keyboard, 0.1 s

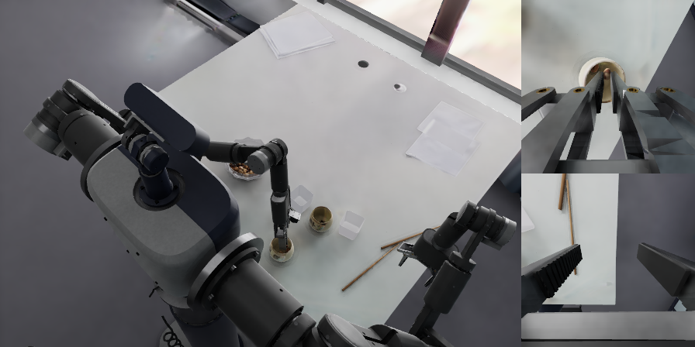R 428 1118 431, -4 100 -2, 72 1 -69, 75. L 70 1171 548, 8 93 -37, -25 -34 -91, 10. Camera 1240, 0 82 57, 100 0 0

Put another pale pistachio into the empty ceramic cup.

L> f1 s1 x4
